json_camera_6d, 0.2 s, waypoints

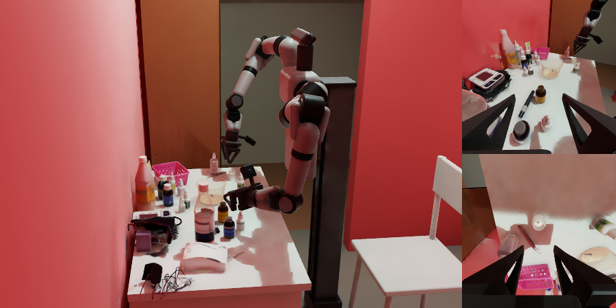R -12 23 2188, -15 94 30, 28 33 -90, 53. L 17 138 1703, -57 -5 82, 81 -21 55, 84. Camera 857, 0 -94 -34
{"right": {"position": [-0.012, 0.023, 2.188], "rotation": [0.950, 0.050, 0.307, 0.275, 0.326, -0.904], "gripper": 0.053}, "left": {"position": [0.017, 0.138, 1.703], "rotation": [-0.141, -0.977, -0.158, 0.810, -0.206, 0.549], "gripper": 0.084}}

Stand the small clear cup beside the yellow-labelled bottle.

{"right": {"position": [-0.007, 0.032, 2.191], "rotation": [0.949, 0.052, 0.311, 0.279, 0.321, -0.905], "gripper": 0.054}, "left": {"position": [0.017, 0.139, 1.703], "rotation": [-0.140, -0.977, -0.159, 0.807, -0.206, 0.553], "gripper": 0.085}}
